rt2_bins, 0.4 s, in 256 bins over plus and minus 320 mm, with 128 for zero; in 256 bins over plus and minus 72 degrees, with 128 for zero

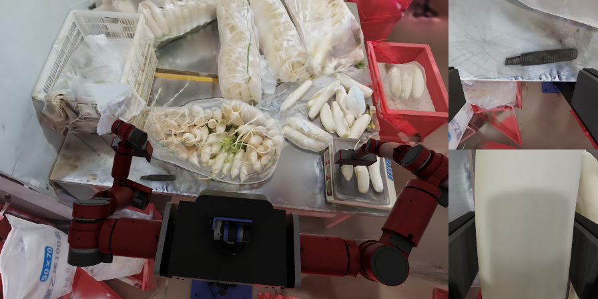R 465 -541 157, 17 -10 -98, -3 -99 10, 48. L 386 429 204, 3 0 -100, -3 -100 0, 78. Camera -104 13 1317, 45 3 -89, 9 -100 1

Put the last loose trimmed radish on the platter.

0 128 128 126 128 128 128 242 128 128 128 128 128 128 1
